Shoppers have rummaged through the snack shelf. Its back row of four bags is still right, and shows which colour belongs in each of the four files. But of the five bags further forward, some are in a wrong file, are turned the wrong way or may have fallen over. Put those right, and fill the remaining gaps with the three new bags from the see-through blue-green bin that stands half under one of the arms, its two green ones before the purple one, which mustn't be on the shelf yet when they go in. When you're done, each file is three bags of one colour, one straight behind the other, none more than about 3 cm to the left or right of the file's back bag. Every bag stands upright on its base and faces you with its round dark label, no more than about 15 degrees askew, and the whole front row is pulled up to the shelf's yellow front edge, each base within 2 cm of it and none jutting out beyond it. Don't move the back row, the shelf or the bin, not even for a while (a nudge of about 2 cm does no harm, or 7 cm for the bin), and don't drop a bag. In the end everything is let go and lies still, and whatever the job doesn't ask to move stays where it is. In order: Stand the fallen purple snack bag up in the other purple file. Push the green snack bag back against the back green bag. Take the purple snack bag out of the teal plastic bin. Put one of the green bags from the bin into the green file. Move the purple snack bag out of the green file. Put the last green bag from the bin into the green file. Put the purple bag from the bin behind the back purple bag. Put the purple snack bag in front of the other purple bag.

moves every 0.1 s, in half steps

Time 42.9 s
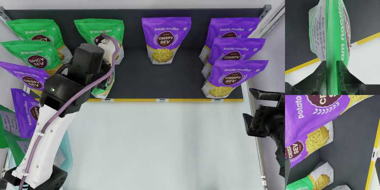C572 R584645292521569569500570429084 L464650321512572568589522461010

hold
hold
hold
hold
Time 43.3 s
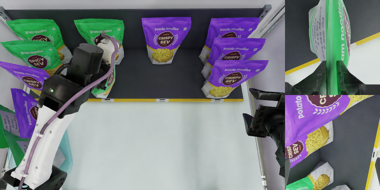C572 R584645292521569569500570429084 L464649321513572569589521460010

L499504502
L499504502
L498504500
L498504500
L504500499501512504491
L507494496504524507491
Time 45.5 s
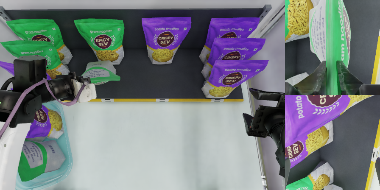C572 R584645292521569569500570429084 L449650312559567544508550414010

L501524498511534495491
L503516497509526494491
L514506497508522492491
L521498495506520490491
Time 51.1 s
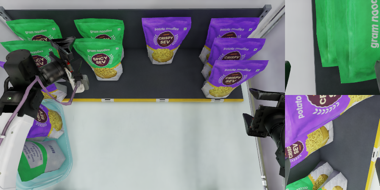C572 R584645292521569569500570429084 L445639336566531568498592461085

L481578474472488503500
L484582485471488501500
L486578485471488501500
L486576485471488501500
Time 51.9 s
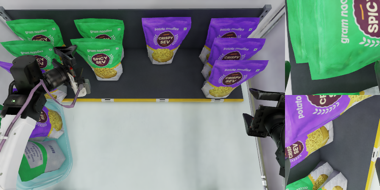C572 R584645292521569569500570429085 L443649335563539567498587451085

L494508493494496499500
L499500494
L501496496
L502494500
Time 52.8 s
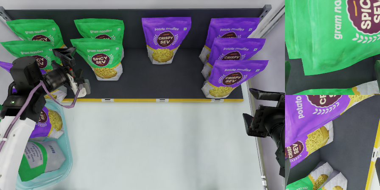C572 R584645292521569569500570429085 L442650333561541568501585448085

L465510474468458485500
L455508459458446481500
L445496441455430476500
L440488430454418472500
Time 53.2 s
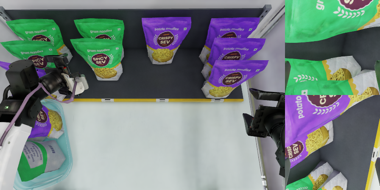C572 R584645292521569569500570429085 L435652327546550573523573435085

L438482422460410471500
L436474421464406470500
L431476420470402470500
L427476421476398471500
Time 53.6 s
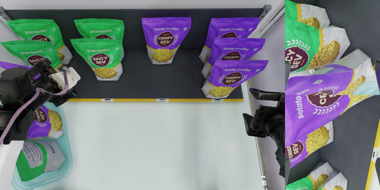C572 R584645292521569569500570429085 L425649316520559578558556442085

L424484417481396472500
L424486417486396475500
L421484418492394477500
L421480418500396482500
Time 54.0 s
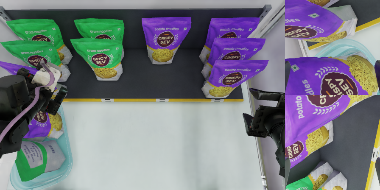C572 R584645292521569569500570429085 L415649304490566575586544473085

L426480423505402486500
L429478427508408492500
L438476439512418497500
L446476445513428501500
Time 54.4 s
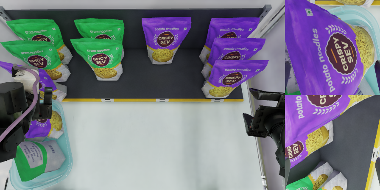C572 R584645292521569569500570429085 L405648293464566565591539511085

L454478456511440503500
L462478462512450505500
L471478474510464506500
L479478482510476506500
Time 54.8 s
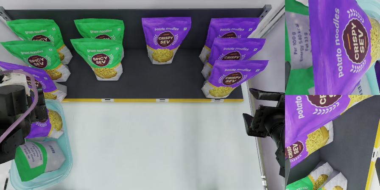C572 R584645292521569569500570429085 L401648288451565558587539530085

L487478491508486506500
L491480496506490507500
L493482498504492507500
L494484499504494507500
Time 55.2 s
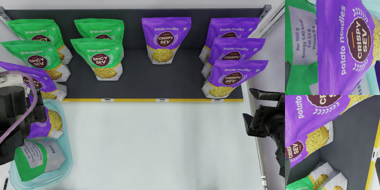C572 R584645292521569569500570429085 L400647287448564557585538535085

L494484501504496507500
L497486503503498505500
L499488504
L499494504
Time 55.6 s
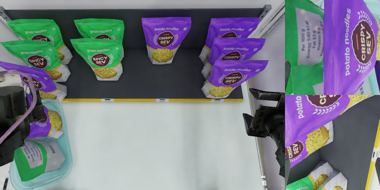C572 R584645292521569569500570429085 L399644287446561557584539537085

hold
L500506502
L500506502
L500506502
L500506502
L500506502
L500506502
L500506502
L500506502
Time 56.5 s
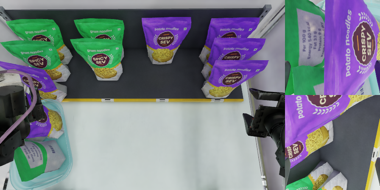C572 R584645292521569569500570429085 L399644287445561557584540538085

L500504502
hold
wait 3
L498502499498500492475
L495502497498500484475
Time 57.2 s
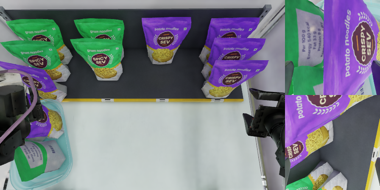C572 R584645292521569569500570429085 L399645287446562557584540537070

L490498494500500465482
L486492491503498452500
L488490486504498439500
L499494486504498433500
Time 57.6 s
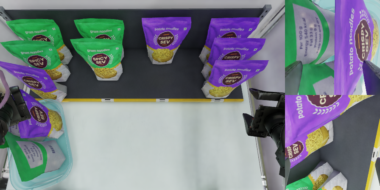C572 R584645292521569569500570429085 L394643286456571556589523540061

L507516494501502444500
L513534503500502457500
L516558515496504476500
L514576523494504491500
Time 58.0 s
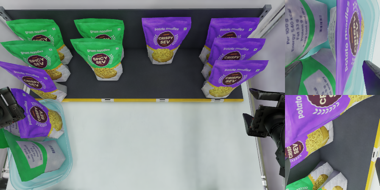C572 R584645292521569569500570429085 L393649285469579552591509541061

L509574531
L511558536505500503500
L516532541513500501500
L518520539516498500500
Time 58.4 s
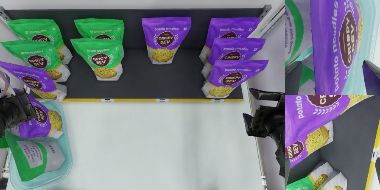C572 R584645292521569569500570429085 L394661288470582549592510539061

L511504530516496498500
L507496519514496499500
L503490512510496500500
L502490508508496500500
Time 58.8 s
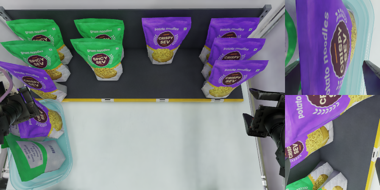C572 R584645292521569569500570429085 L395662291471581552592508539061

L503492505508496500500
L503492503508496500500
L503492503506496501500
L502492500
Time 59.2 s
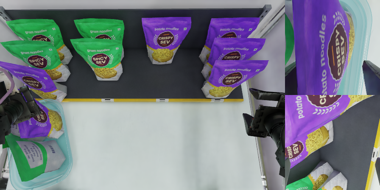C572 R584645292521569569500570429085 L396662292470580552591507540061

L500490498
L500492498
L500494498
hold
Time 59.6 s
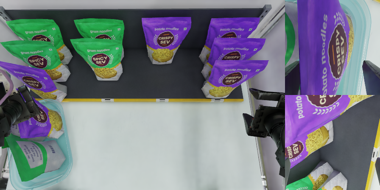C572 R584645292521569569500570429085 L396661292469578554591507541061

hold
hold
L500504500498502499460
L502504501498502499460
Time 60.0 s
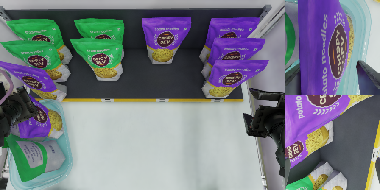C572 R584645292521569569500570429085 L396661292469578554591507542036

L502506501500502498460
L505508503500502498477
L505508503500502498482
L505508505500502498487
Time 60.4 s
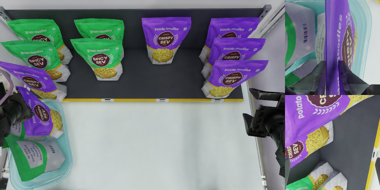C572 R584645292521569569500570429085 L396661292469578554591507542013

L505508503500502498488
L505508503500502498488
L506496499495502497490
L506484492493502496490
L506464492493502498490
L505446495
L506436501504502501490
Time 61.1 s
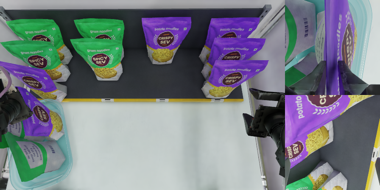C572 R584645292521569569500570429085 L396659291470581550591508541013

L507434504513500503490
L507450502513500503490
L501460506511500503490
L495462505511498503490
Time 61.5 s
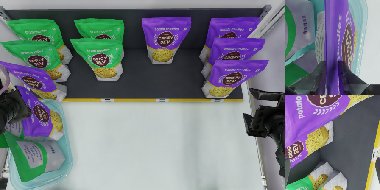C572 R584645292521569569500570429085 L398656290471581551591508540013

L494462508513498503490
L494464508513498503490
L494464508513498503490
L494466508513498503490
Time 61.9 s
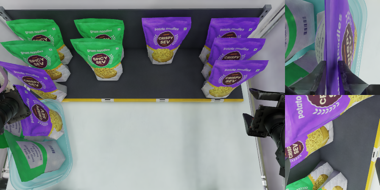C572 R584645292521569569500570429085 L398654291471580552591507540013

L494474508509498504490
L495486503507498502490
L494492501
L496494501
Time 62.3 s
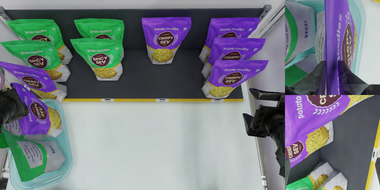C572 R584645292521569569500570429085 L398652291470579554591507541013

L496494501
L497496503
L497496503
L499496502
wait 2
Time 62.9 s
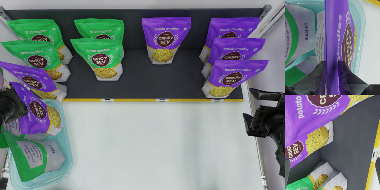C572 R584645292521569569500570429085 L397651292469578555591507541013

hold
L500504498
L500504498
L500504498
L502490491499500504490
L504474485499498506490
L509452479502500510490
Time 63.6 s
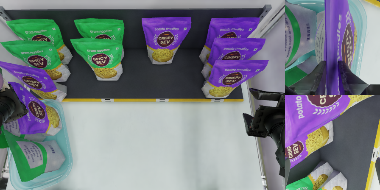C572 R584645292521569569500570429085 L397650291468577555590508542013

L519430475507504511490
L531420474511510510490
L537422473511516510490
L553430464506526509490
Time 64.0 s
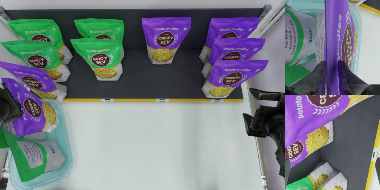C572 R584645292521569569500570429085 L401638289467571562592508539013

L567434461504538509490
L598448462498558511490
L623460464493576512490
L649482470488590509490
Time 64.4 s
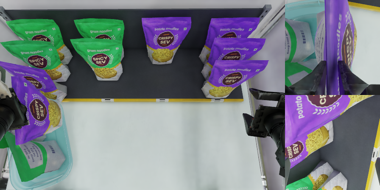C572 R584645292521569569500570429085 L414629284480568571598512516013

L661498477483598508490
L673520483479602507490
L680534487477606508490
L691548491477608508490
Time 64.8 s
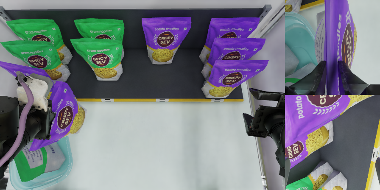C572 R584645292521569569500570429085 L439628281511571569594515469013

L699554491477610508490
L704556484481608505490
L707552479486606503490
L705552471490602500490
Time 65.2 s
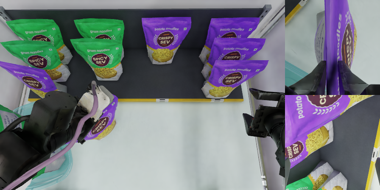C572 R584645292521569569500570429085 L466637278537579549568513428013

L706548469495600497490
L705546465501596494490
L705546461504592491490
L693544457506586490490
